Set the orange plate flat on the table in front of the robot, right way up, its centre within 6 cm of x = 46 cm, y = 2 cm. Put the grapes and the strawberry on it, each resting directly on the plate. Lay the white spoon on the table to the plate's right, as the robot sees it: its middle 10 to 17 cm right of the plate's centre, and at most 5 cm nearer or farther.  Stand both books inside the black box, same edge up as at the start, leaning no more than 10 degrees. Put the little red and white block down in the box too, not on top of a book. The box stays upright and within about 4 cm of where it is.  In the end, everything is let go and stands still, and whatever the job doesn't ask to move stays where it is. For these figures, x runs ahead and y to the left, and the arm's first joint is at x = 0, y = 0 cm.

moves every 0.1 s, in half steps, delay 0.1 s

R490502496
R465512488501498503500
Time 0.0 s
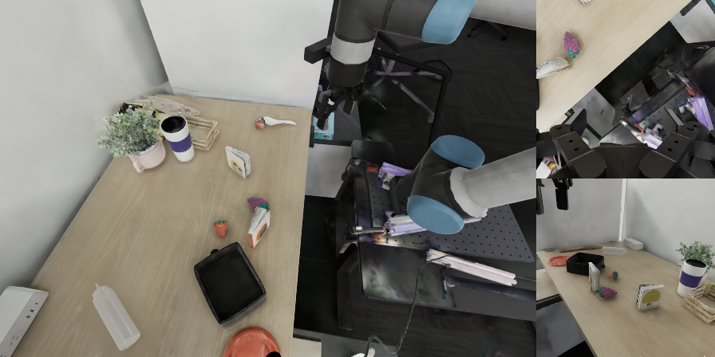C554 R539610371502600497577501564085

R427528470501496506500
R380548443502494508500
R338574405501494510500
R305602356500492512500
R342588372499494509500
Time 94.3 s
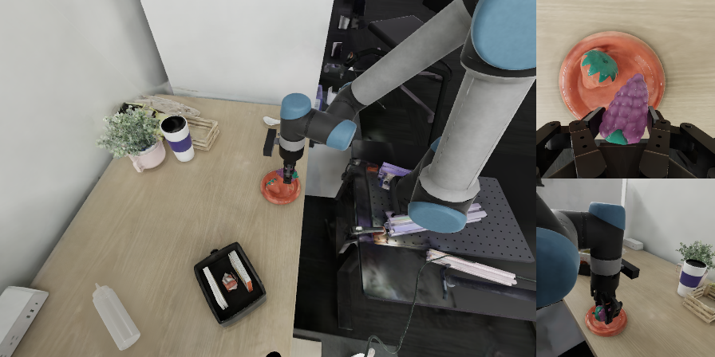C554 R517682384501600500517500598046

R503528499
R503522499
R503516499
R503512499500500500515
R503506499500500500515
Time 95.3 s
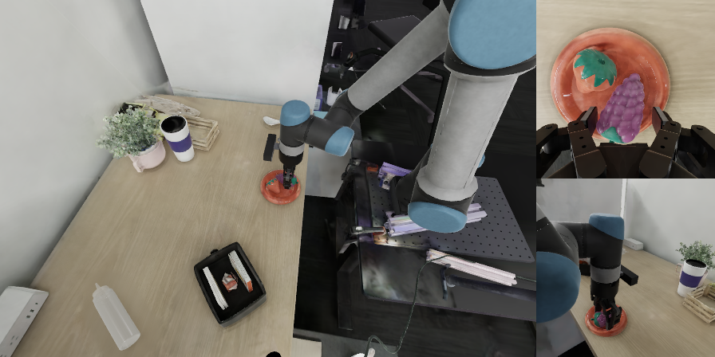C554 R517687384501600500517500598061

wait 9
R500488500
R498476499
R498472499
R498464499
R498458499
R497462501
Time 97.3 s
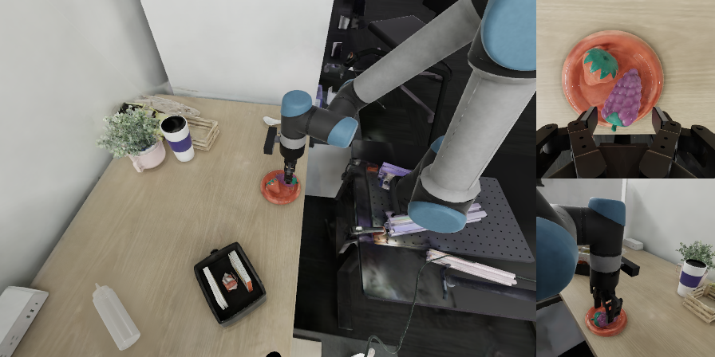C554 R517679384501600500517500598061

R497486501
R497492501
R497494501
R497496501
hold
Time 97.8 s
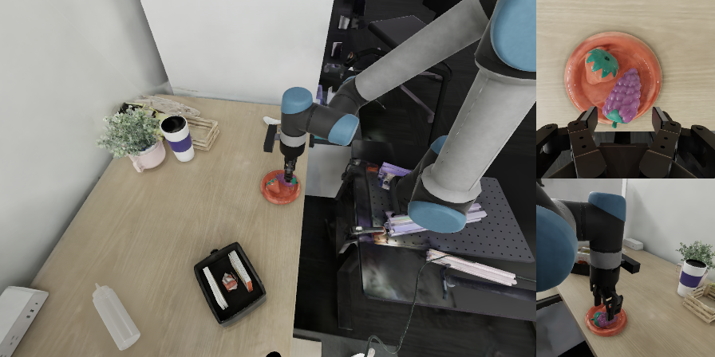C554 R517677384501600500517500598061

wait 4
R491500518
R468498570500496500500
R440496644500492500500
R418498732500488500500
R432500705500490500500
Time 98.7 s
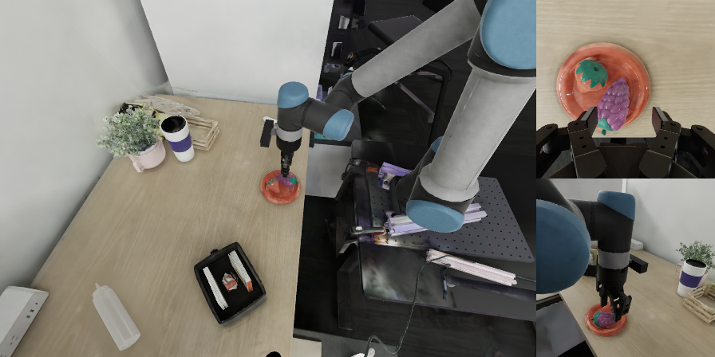C554 R513676392500600500516500599061

R437504763500486500500
R460506699500490500500
R470510748498488499500
R486516777498488499500
R494516728498490499500
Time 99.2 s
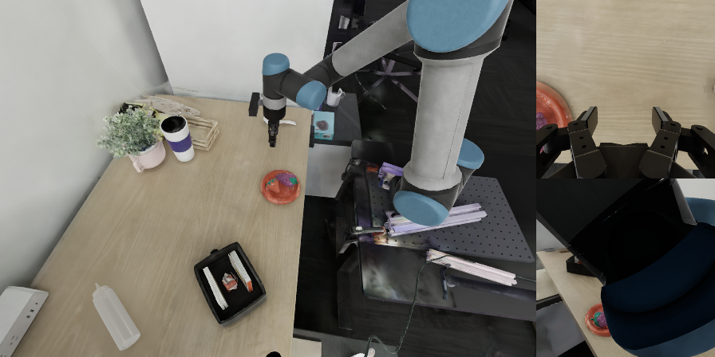C554 R504676426500600500510500600061

R508518727498490499500
R515518679498492499500
R515514627498494499500
R513512581
R508510543
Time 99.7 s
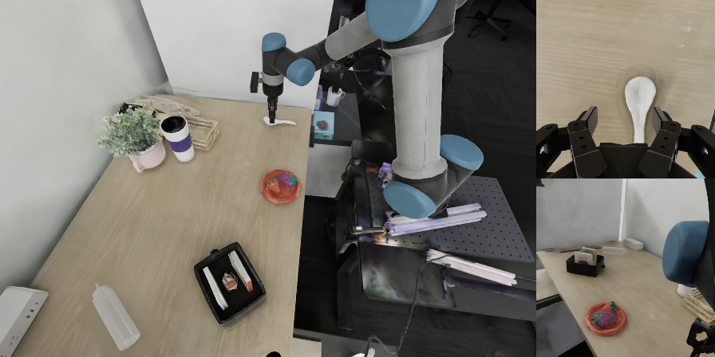C554 R503677456500600500505500600061

R506508520
R505508510
R505506503
R503504499
hold
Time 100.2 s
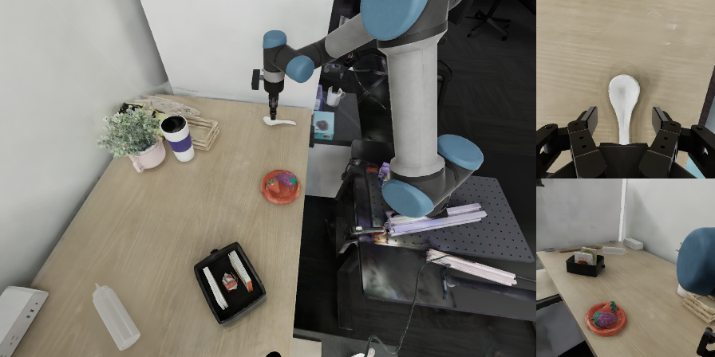C554 R505678462500600500504500600061

hold
hold
hold
hold
hold
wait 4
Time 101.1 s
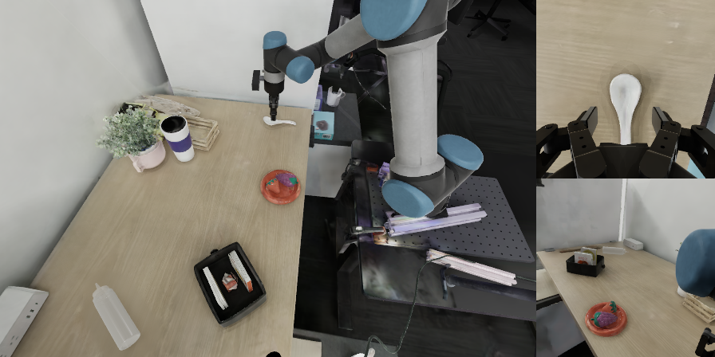C554 R505679461501600499504501600061

hold
R492508502
R485518502
R480524502502498501500
R480534502
R480538502
R482540503
R486534503
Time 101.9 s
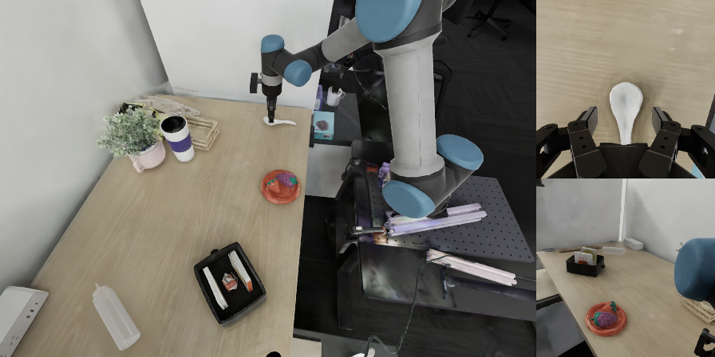C554 R502682461500600500503500600061

R491532504
R493532503
R496532502
R499532502
R499530502
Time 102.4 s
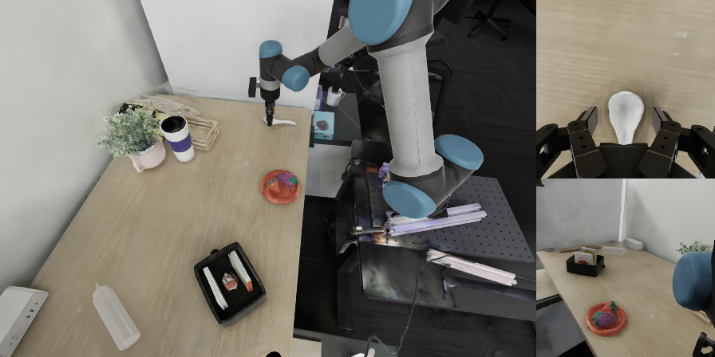C554 R501686461500600500503500600061

R500524500
R500518500
R500514500
R500510500
R500508500498498499460
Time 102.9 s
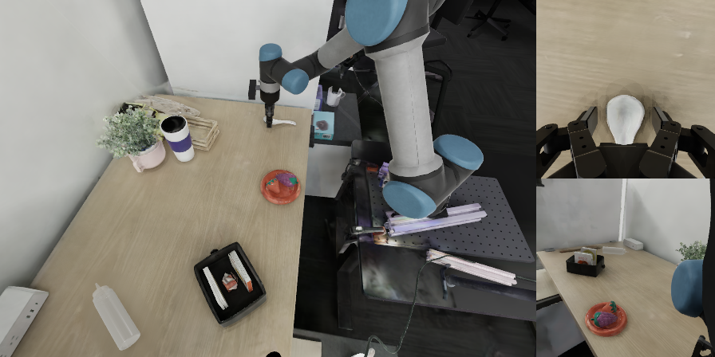C554 R501689461500600500503500600061

R500508500498498499460
R502506501498498499460
R502504501
R500502500500500500460
R500502500500500500460
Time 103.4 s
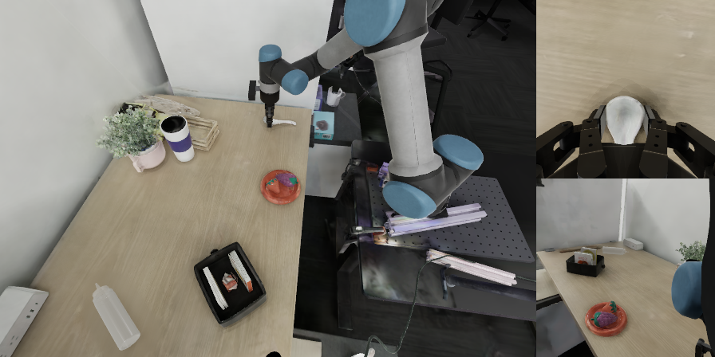C554 R501689461500600500502500600040

R500502500500500500460
R502502501500500500460
R503502499
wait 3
R503490499
R503478499
R503466499
R500454500
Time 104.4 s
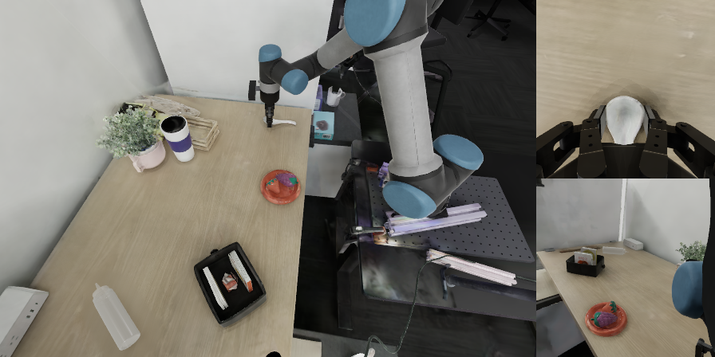C554 R501689461500600500502500600040

R499460502
R499468502
R499476502
R499484502
R499486502
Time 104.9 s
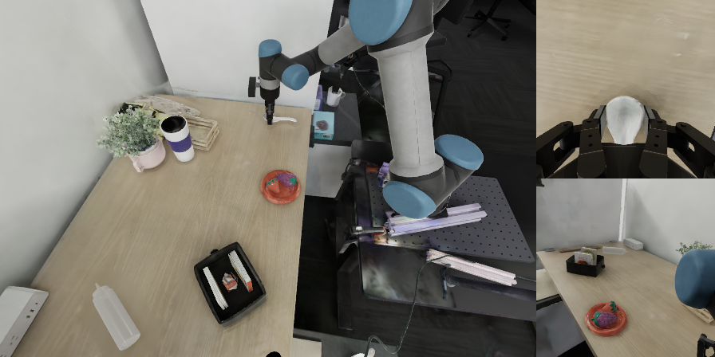C554 R501685461501600499502501600040

R498488503
R498490503
R499492502
R501496503
hold
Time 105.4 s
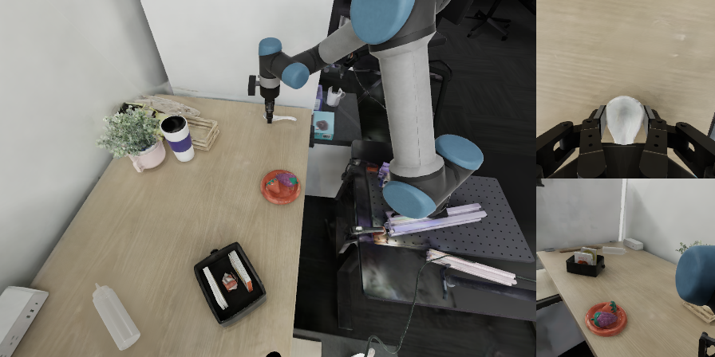C554 R501684461500600500502500600040

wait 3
R496502472500502500490
R490502404500506500490
R490502317500512500490
R497502241500516500490
R501502276500514500490
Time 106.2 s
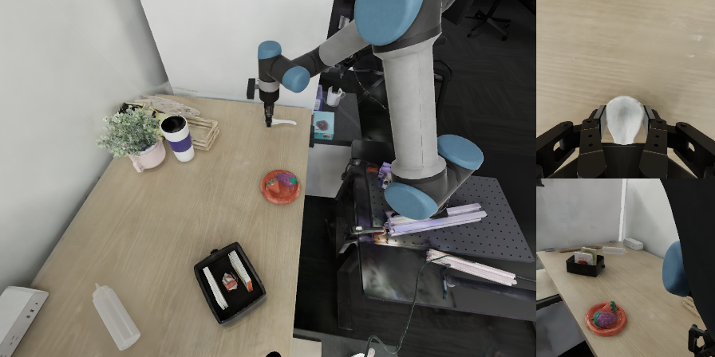C554 R500683452500600500505500600040

R515502269500514500490
R520502310500510500490
R518502362500508500490
R514502410
R509502451
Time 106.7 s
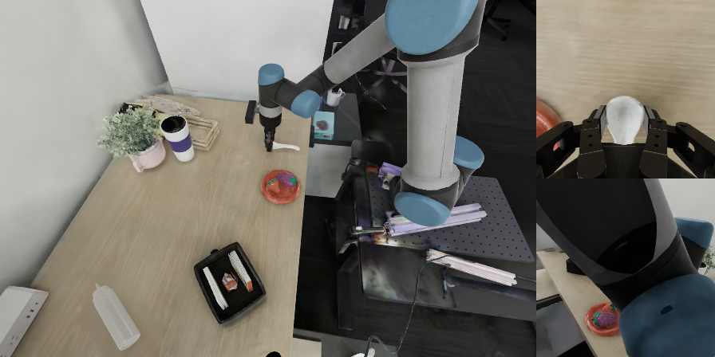C554 R501684421500600500512500599040

R504502474
R503502488
R501502491
R500502496
hold
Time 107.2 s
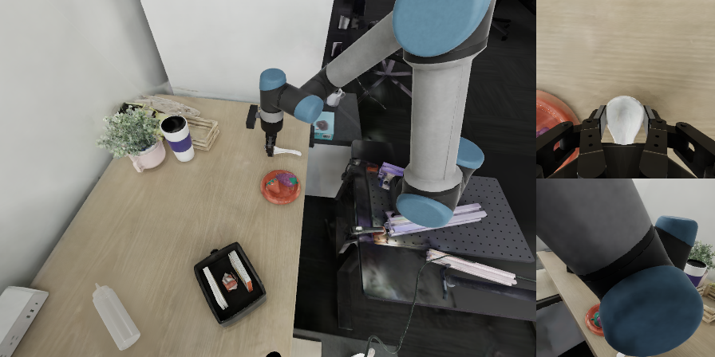C554 R502684416500600500513500599040

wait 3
R499510502
R499518502
R500526500
R502528501
R503526499
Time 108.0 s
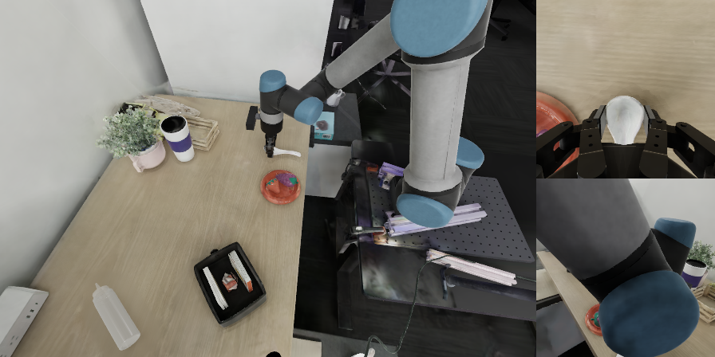C554 R502685416500600500512500599040

R503522499
R503518499
R503516499
R502512501498500499518
R502510501498500499518
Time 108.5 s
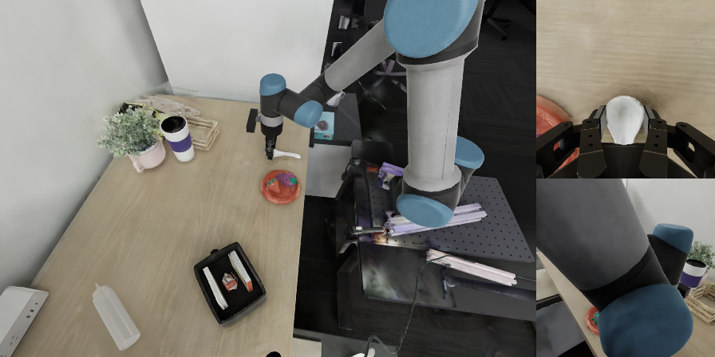C554 R502688416500600500512500599040

R502508501498500499518
R502506501498500499518
R502504501500500500515
hold
hold
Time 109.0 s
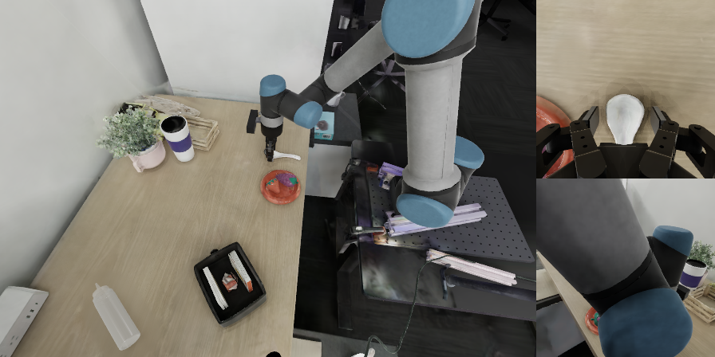C554 R502689416500600500512500599058

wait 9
R498488499
R498476499
R498472499
R497462501500500500527
R497456501500500500527
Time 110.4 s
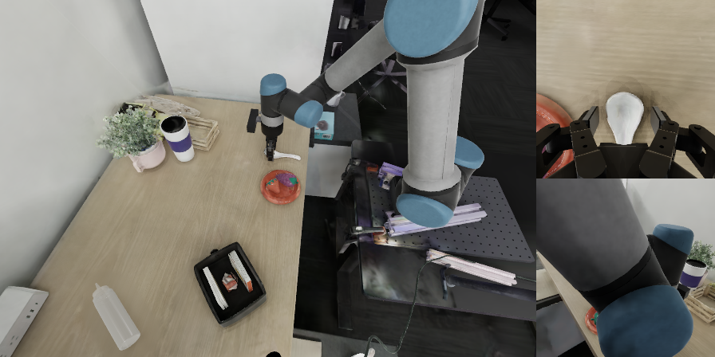C554 R502687416500600500512500599058

R497460501500500500527
R497468501500500500527
R497478501500500500513
R497486501
R497490501
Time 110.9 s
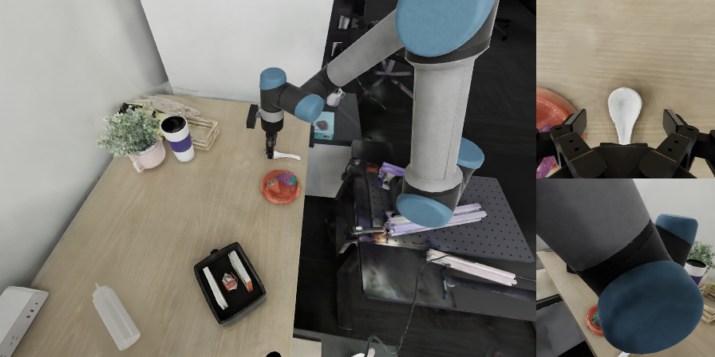C554 R502683416500600500512500599085

R496492502
R496494502
R496494502
R497496501
hold
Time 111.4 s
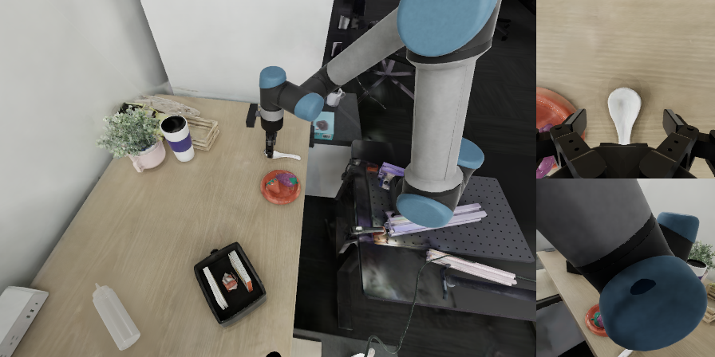C554 R502682416500600500512500599085

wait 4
R499482490
R500430467
R502360433
R515292394
R516318406
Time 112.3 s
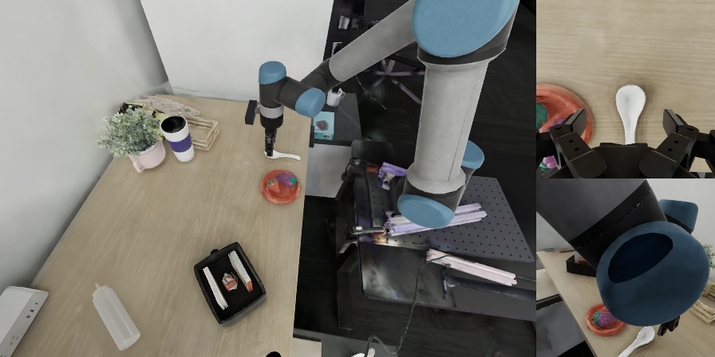C554 R502674412500600500512500599085

R534296386
R547304383
R550330394
R540378421
R527424449
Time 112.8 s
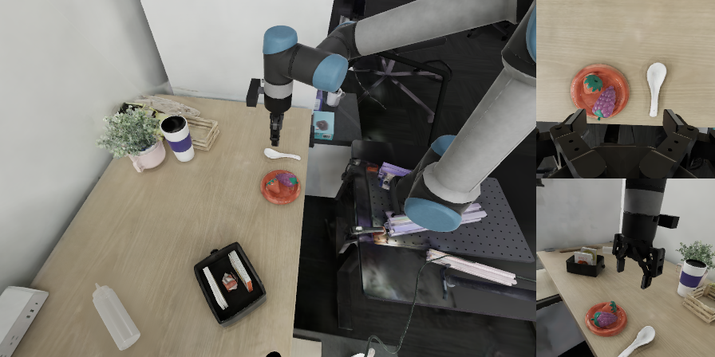C554 R506645396500600500512500599085

R514460474
R507482488
R503492495
R501496498
hold
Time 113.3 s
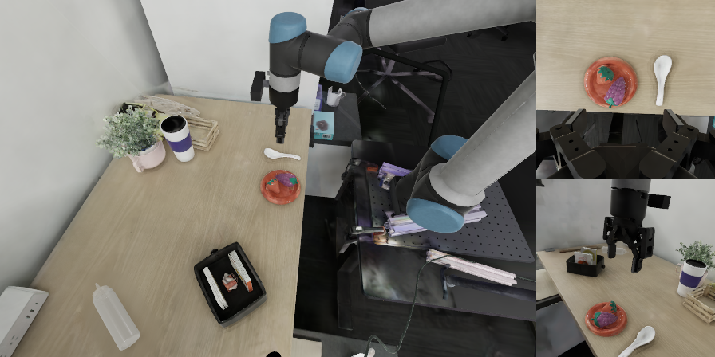C554 R509638391500600500512500599085

hold
hold
hold
hold
hold
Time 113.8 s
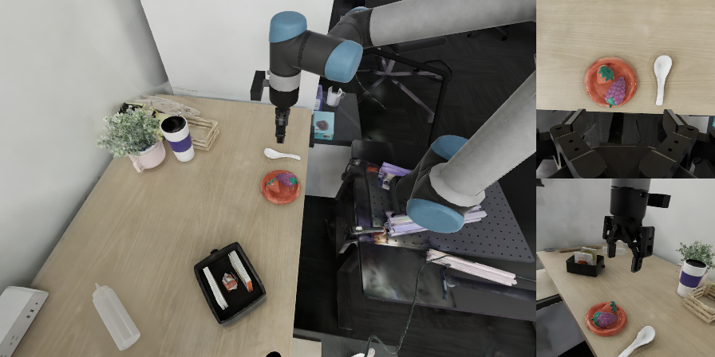C554 R509637391500600500512500599085

hold
hold
hold
hold
hold
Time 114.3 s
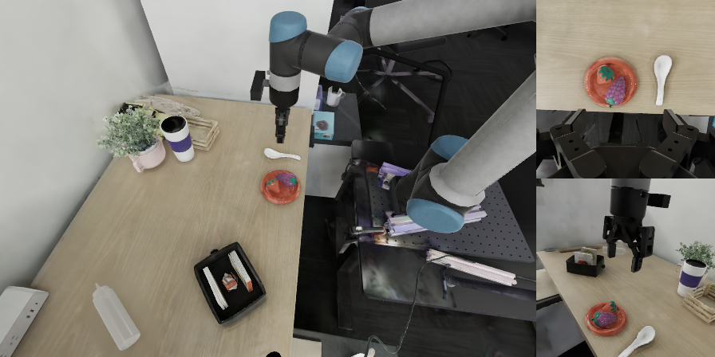C554 R509637391500600500512500599085

hold
hold
hold
hold
hold
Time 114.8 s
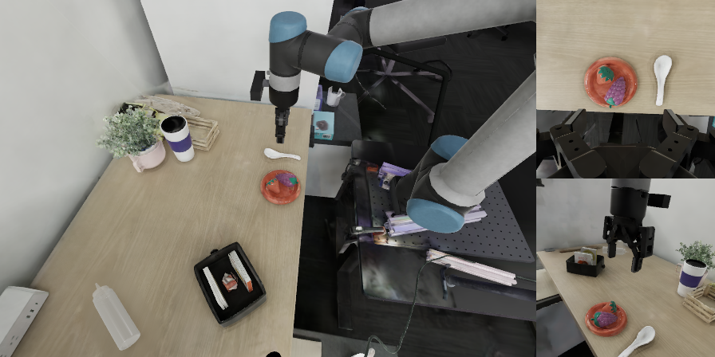C554 R509637391500600500512500599085

done
